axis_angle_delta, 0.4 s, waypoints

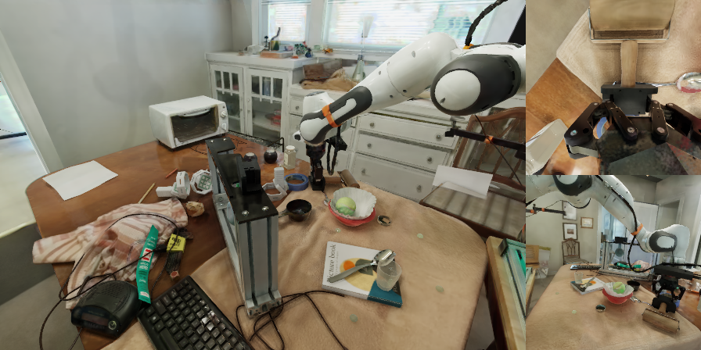R 665 -323 29, -9 -5 -99, -53 85 0, 55. Camera 381 537 573, 46 -73 -51, -85 -53 -1

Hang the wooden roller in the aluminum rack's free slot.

position: 0.1 0.0 0.2; rotation: 0.96 -0.09 -0.26 0.4; gripper: 1.5
